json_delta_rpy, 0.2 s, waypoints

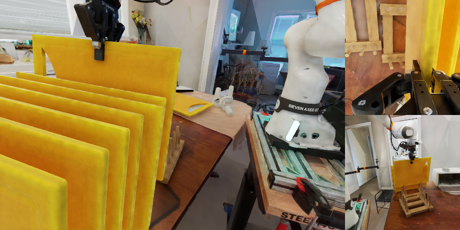R 533 318 375, 0 20 -98, 0 98 20, 13. Camera 258 657 420, 25 -88 -41, -95 -30 7

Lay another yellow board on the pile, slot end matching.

{"arm": {"position": {"x": -3.5, "y": -8.8, "z": 43.2}, "rotation": {"roll": 0.3, "pitch": 0.1, "yaw": -0.9}, "grip": 0.00}}
